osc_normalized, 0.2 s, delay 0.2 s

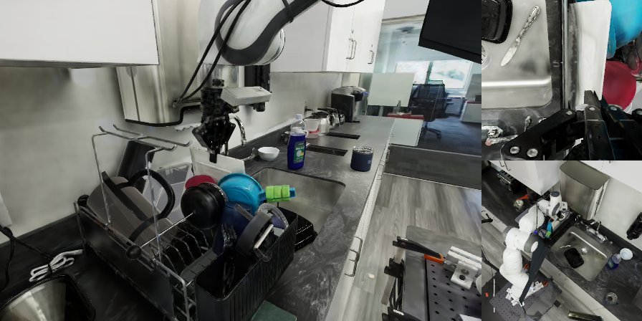R 630 151 247, 9 1 -100, 4 100 1, 4. Camera 256 568 437, 54 -77 -34, -82 -57 -1

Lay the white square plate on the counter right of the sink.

[-0.016, -0.023, 0.208, 0.000, 0.000, 0.000, 1.00]
